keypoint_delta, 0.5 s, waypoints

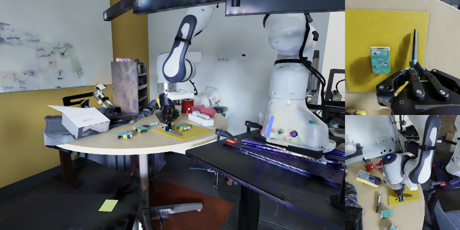R -22 280 991, 2 100 -4, -72 -1 -69, 11. Camera 304, 0 21 98, 100 1 0

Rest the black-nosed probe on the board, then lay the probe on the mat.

R504506497495500493511500509
